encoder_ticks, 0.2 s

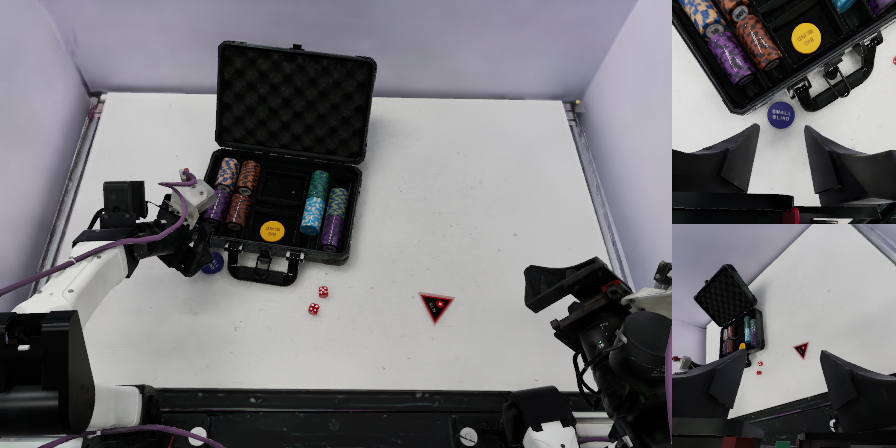R joints 9 19 60 -62 13 43, 134 -296 303, 94 -7 -34, -27 -77 -58, 91. L joints 2 78 42 -17 31 33, 317 248 85, 53 -50 -68, -66 -75 3, 58. Camera -164 9 954, 52 -1 -85, 0 -100 1
2147,2259,2728,1343,2194,2536,91,2073,2939,2529,1850,2406,2418,58

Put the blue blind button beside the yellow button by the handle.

2147,2259,2728,1343,2194,2536,91,2077,2965,2522,1892,2447,2455,58
